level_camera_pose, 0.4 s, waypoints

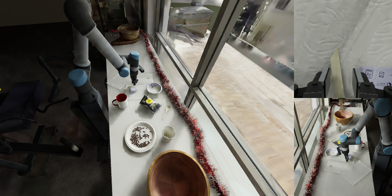R -125 795 844, -10 99 -6, 50 0 -86, 26. Camera 836, 0 77 64, 100 0 0
R469699461490599494550500414026

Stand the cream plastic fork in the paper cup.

R466697462482598488556500417026
